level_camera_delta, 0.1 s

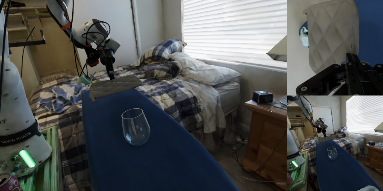R -172 195 750, 22 58 -79, -14 81 56, 6. Camera 341, -4 37 93, 99 11 0

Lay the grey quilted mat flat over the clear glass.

R504501487503497501494
